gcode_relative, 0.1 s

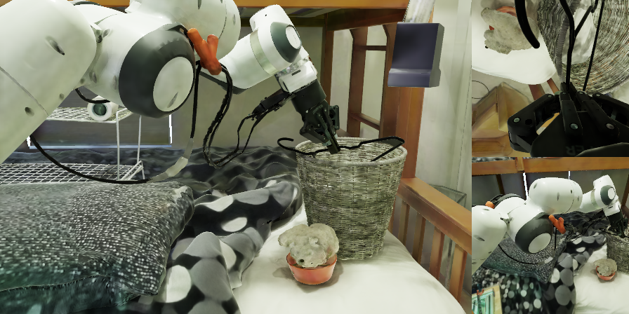R 842 41 315, 33 -35 -88, 94 1 34, 7. Camera 17 -495 549, 67 70 -26, 72 -69 0

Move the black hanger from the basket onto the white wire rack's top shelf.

G91 G1 X-0.5 Y-0.6 Z1.9 A0.0 B0.0 C0.0 S0.1
